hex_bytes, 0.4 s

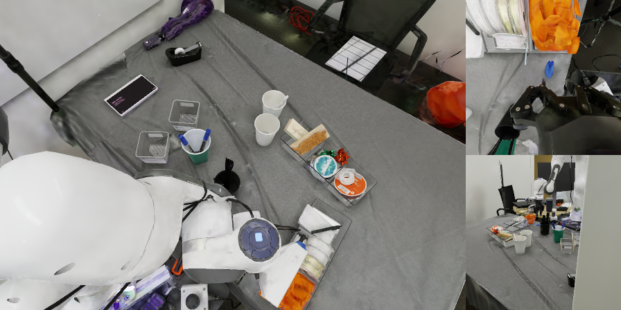R 43 795 77, 1 100 0, -60 1 -80, 54. Camera 894, 0 89 45, 100 0 0

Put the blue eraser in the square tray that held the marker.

8028048E48047F68055BE
